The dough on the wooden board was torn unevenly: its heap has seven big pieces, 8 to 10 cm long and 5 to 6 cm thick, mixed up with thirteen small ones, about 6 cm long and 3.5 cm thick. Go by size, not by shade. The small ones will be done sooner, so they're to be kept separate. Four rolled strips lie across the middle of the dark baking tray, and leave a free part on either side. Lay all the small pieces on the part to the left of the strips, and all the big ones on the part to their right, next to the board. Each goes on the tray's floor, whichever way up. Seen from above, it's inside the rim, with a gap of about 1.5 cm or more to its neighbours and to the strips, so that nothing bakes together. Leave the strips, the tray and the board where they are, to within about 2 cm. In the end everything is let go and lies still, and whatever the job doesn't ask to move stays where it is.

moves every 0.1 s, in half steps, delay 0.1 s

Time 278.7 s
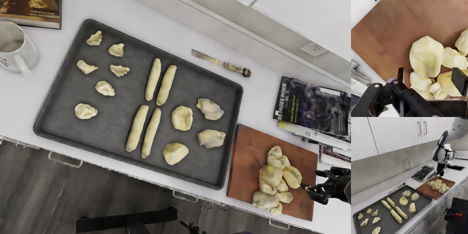C568 R666656245505599513419512443071e593520177

R496564517492506483500
R503570509498506489500
R511570505499506490500
R513558506502506494500
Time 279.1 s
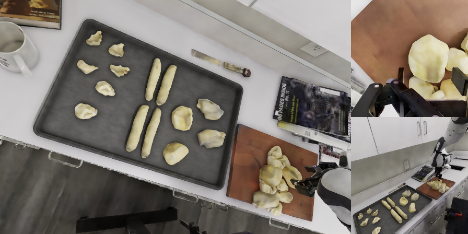C568 R664665247510599508420513442071e594524183

R514546512502506494500
R512532515503506495500
R512522515503506495500
R507514514503506495500
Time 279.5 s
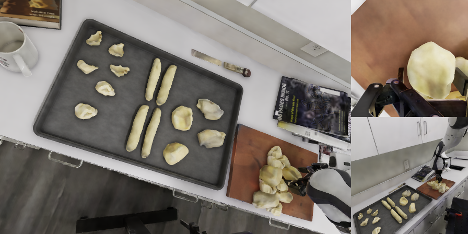C568 R666671247511599508419513442071e597528185

R502510511503506495500
R501506510503506495500
R500506507503506495500
R500504507503504495500
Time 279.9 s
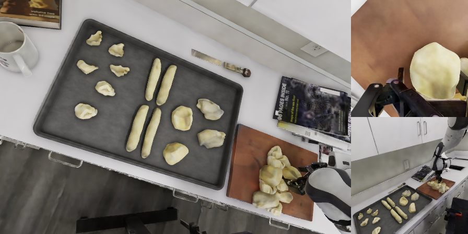C568 R666672247511599508419514443071e598528186

R500504507503504495500
R498504506502504497460
R496502502501502498460
R497500501501502498460
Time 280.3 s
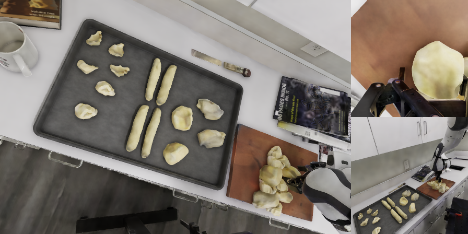C568 R666673248513599509418516444057e598529186

R498496499501500498460
R498498496500500500460
R497498498500500500460
R497498498500500500460
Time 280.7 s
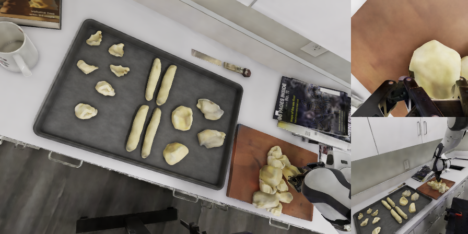C568 R667673248513599509418516445044e598529187

R497498498500500500460
R497498498
R497498498
R497498498
R497498498
R496484495
R494472494
R489442491
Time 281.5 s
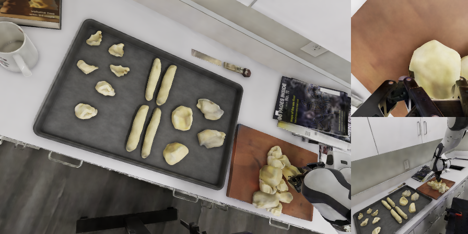C568 R666672248514599509418517445044e597527185

R489414491
R484386487
R479366484
R481394485
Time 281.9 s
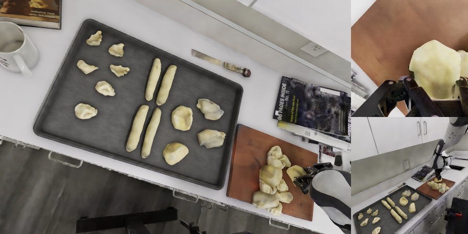C568 R666661248514598510419518445044e593523182

R483430486
R486466488
R491488492
R494494494
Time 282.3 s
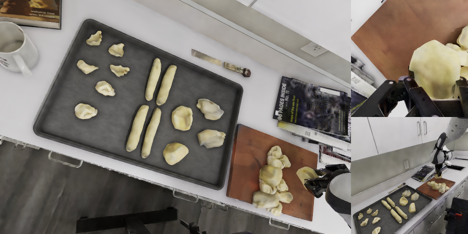C568 R664654247514598510419518445044e588518178

R499492497
R501490498
R503490499
R503490502
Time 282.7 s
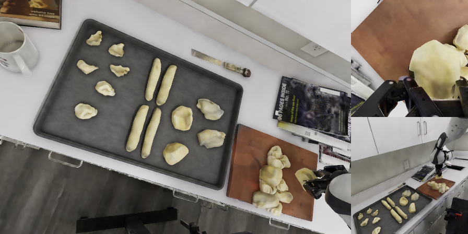C568 R663653246513599509418516445044e588518177

R505494503
R505498503
R505500503
R503502502
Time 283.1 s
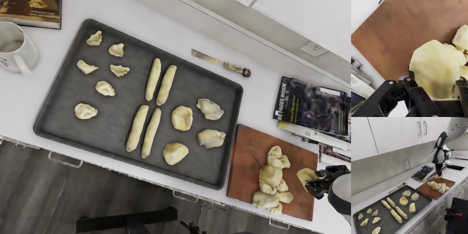C568 R663652246513599509418516445044e587517177

R503504502
R502504501
R502504501
R502504501
R502504501
R502504501
R502504501
R502504501
R502502501
R502502501
hold
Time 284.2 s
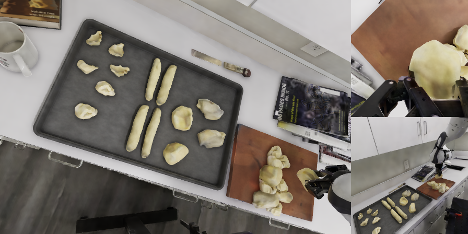C568 R663653246513599509418516445044e587518177

hold
R471498504497494501490
R441494506497486501490
R438494507496486502490
R417494505494482501490
R405494499494478501490
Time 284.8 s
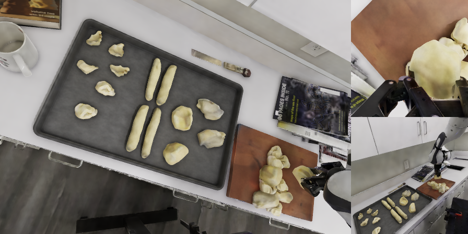C568 R658654249512599508421514441044e586517178

R392494496493476500490
R413492490496480499490
R412490492496480499490
R410492491496480499490
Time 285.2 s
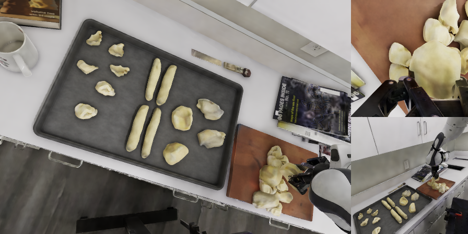C568 R646655251509599507426512434044e583516178

R397494492496476499490
R417492491496482499490
R415492491496480499490
R412494492496478499490
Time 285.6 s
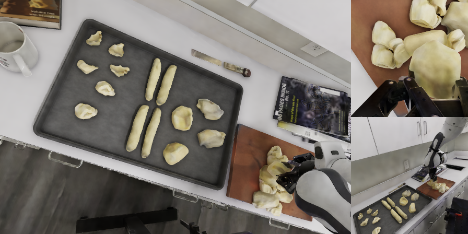C568 R635656252507600505432509427044e579514178

R399496493496476499490
R420494490497482501490
R417492491498480499490
R416492490498480499490
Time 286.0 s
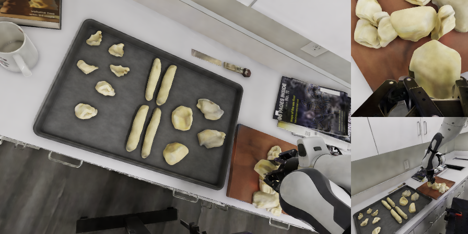C568 R623657253505600504438506422044e576513178

R402496492496476499490
R423494490498480499490
R420494490498480499490
R417494491498478499490
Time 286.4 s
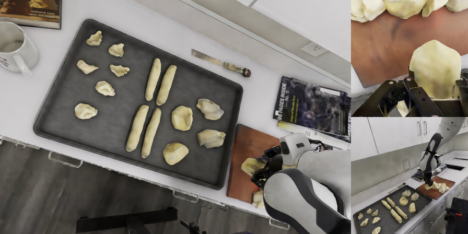C568 R611658255504600503445504416044e573512178

R406496493497476501490
R426494492498480499490
R423496490498480499490
R420498490497480501490
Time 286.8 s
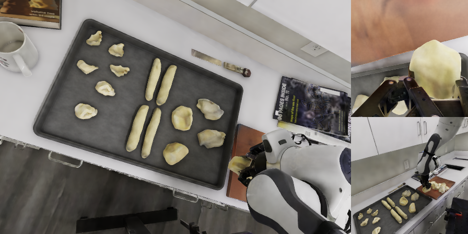C568 R600659256502600502453502412044e571512178

R410502491497478501490
R406516493497476501490
R409528492497476501490
R427530490497480501490
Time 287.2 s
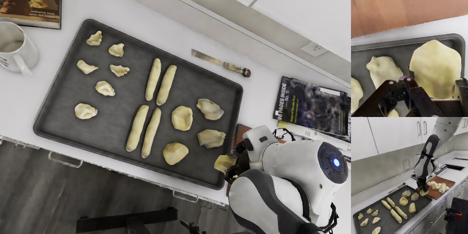C568 R587661257500600500462500407044e569512180

R451544491500486500490
R470550494501492498490
R482552495504494498490
R486542496
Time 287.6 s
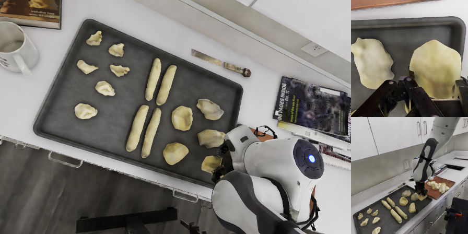C568 R581667256499600498468498405044e569514184

R491534496
R494528498
R496524499
R494522501
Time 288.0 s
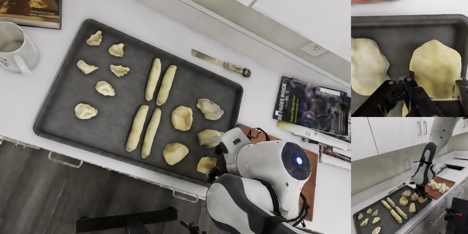C568 R581672256499600498469498405044e571516187

R494520501
R493518503
R495518504
R495516504
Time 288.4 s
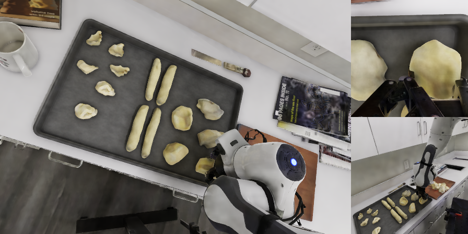C568 R581675255499600498469498405044e571518189

R497512505
R497506505
R495502504
R495500504
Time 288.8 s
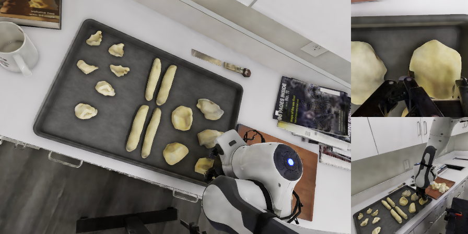C568 R581676255499600498469498405044e572519190

R495500504504500498515
R494500501501500498515
R496502499501500498515
R498500496501500498509
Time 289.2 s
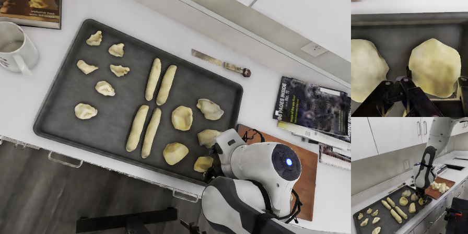C568 R580676257500600500469500405059e571519191

R498500496
R499502494
R500502493
R499500494
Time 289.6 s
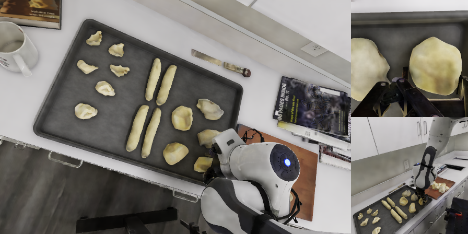C568 R580676256501600500469500405059e571519191

hold
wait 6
R500484500
R500470500
R502442497
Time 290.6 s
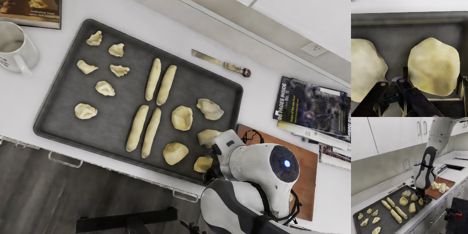C568 R580676256501600500469501405059e571518189

R503418492
R532406471496506502500
R563402448496510502500
R584426436496512502500
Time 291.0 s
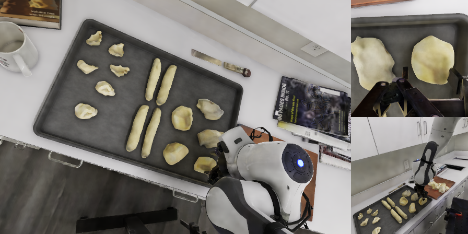C568 R584666256502600501465502406059e569514183

R588448429498512503500
R584470428497512505500
R555484446497508505500
R555488450497506505500
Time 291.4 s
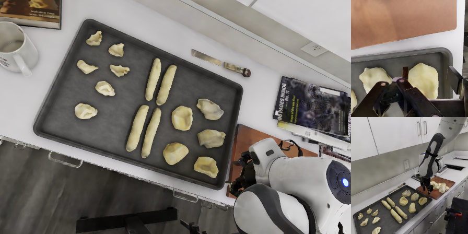C568 R598660248502600501458502409059e568510174

R557488451497508505500
R570488446497510505500
R556488456497506505500
R559488455497506505500
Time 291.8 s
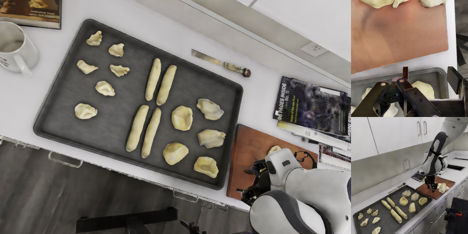C568 R607659242503600501453502412059e569509171

R560486453497508505500
R569486447498510506500
R555488457498506506500
R558488457498506506500
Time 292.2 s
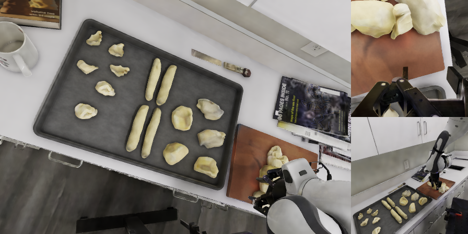C568 R618658235503600500447502415059e571509169

R562488454498508506500
R571486451498510506500
R556486463498506506500
R562486464498506506500
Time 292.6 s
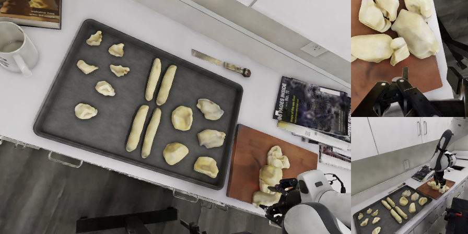C568 R626657229503600500443502418059e573509168

R564486466498508506500
R568486463498508506500
R561488466498506506500
R553492471500504507500
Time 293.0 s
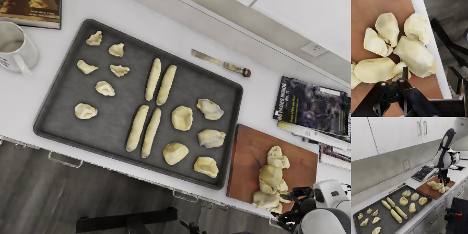C568 R635656223503600500438502421059e574509166

R543494478500504507500
R538496482500502507500
R533498486498502506500
R529500488497500508500
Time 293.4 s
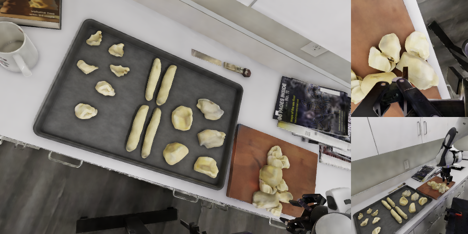C568 R641655220504600500436502424059e575509165

R527502492499500509500
R527504492499500509500
R527504492500500507500
R526504491498500506500
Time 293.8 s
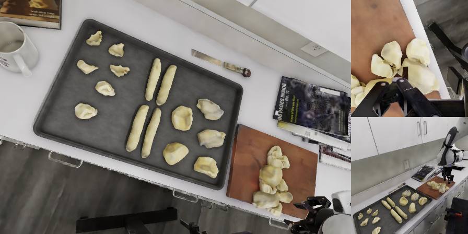C568 R644654218503600500434502425059e576509165

R521504494498498506500
R516504498500498507500
R512504501500496507500
R510506499499496509500
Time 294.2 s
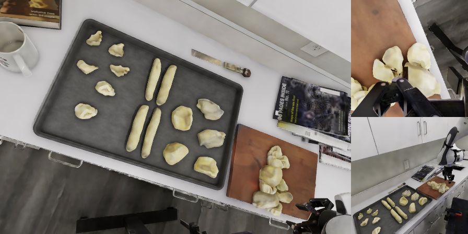C568 R645654217503600500433502425059e577509165

R509506501497496508500
R509506501498496506500
R509504501499498504500
R506504502
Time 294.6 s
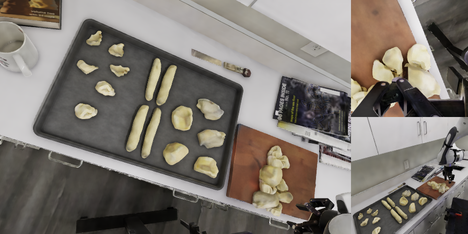C568 R646654217502600500434501425059e577509165

hold
hold
R496498502
R496498502
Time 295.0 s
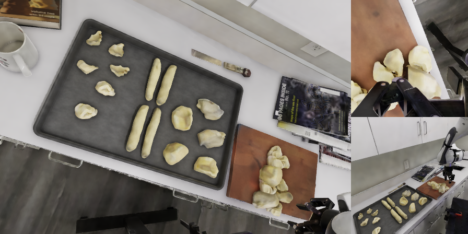C568 R647655217501600499434500424059e578510166

R497498501
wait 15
R497500498
R497500498
hold
hold
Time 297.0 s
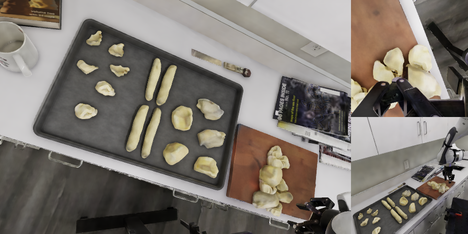C568 R646655217501600499435500424059e578510166

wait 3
R502516501500490500500
R503532499500480500500
R506556499500478500500
R510580499500480500500
R512590501500486500500
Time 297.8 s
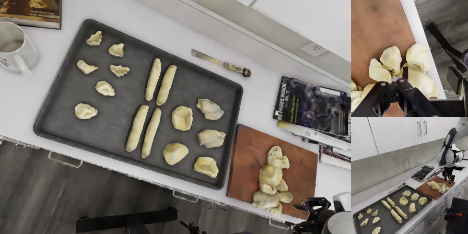C568 R645658217500600499439500421059e580511168

R513592502500490500500
R514582504500492500500
R514570507503492499500
R518554509503494499500
